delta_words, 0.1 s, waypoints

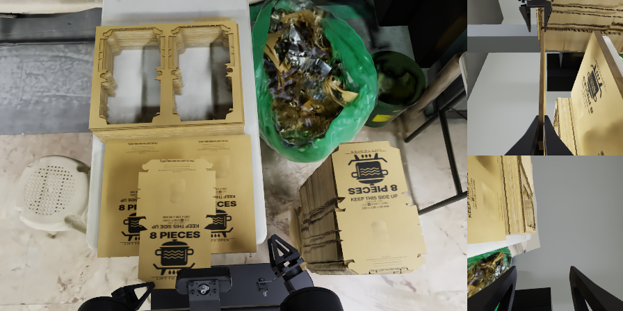R 112 1129 134, -49 0 87, 11 -99 6, 49. L -227 1154 13, 86 0 51, 0 100 0, 4. Camera 1324, 0 95 32, 100 0 0

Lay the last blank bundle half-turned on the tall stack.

R left 20 down 15 near 27 tipnear 1 ccw 10 tipright 2 open 1 L left 10 up 6 near 6 cw 3 close 4
